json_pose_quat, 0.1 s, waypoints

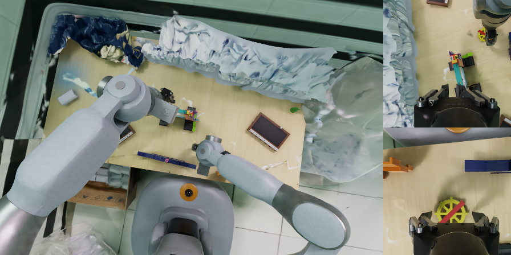R 434 -48 13, -1 -1 -100, 11 99 -1, 83. L 585 108 299, 16 -19 -97, -94 28 -21, 17. Camera 473 15 987, 6 2 -100, 15 -99 -1
{"right": {"position": [0.434, -0.048, 0.013], "rotation": [0.003, -0.053, -0.999, 0.003], "gripper": 0.083}, "left": {"position": [0.585, 0.108, 0.299], "rotation": [0.007, -0.588, 0.799, -0.124], "gripper": 0.017}}

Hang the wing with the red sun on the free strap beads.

{"right": {"position": [0.432, -0.047, 0.029], "rotation": [0.005, -0.051, -0.999, 0.003], "gripper": 0.084}, "left": {"position": [0.585, 0.108, 0.298], "rotation": [0.006, -0.587, 0.800, -0.123]}}
